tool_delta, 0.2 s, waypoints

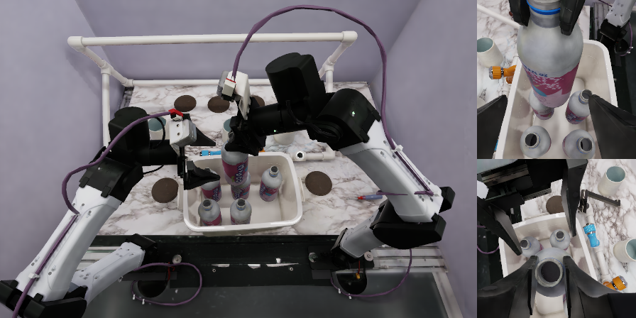R -18 454 305, -87 48 14, 17 1 99, 26. L -60 526 298, 97 19 15, 16 0 -99, 92. Camera 855, 0 87 49, 100 0 0

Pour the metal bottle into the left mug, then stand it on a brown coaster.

R503501500500501499493 L500499500500500500500
